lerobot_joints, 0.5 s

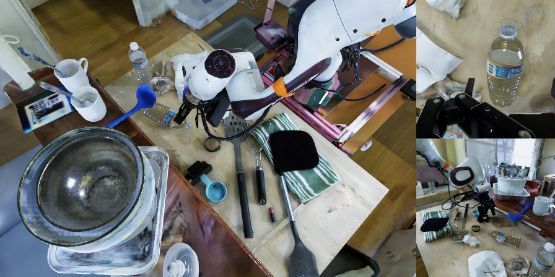R joints 71 29 -84 -136 12 149 48, 517 -188 141, 9 -40 -91, 93 36 -7, 88. Camera 784 248 917, -29 -34 -89, -75 66 0
{"j1.pos": 71.0, "j2.pos": 28.7, "j3.pos": -84.4, "j4.pos": -136.1, "j5.pos": 12.4, "j6.pos": 149.3, "j7.pos": 47.6, "grip.pos": 100}

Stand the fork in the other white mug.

{"done": true}
